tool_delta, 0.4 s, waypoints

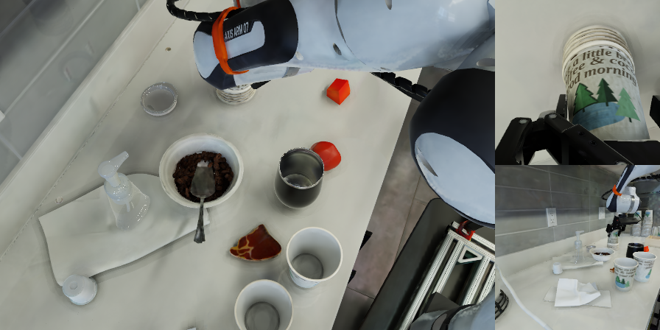R -24 686 602, -21 93 30, -83 0 -56, 82. Camera 789, 0 88 47, 100 0 0

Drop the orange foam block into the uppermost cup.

R465499416500499500499
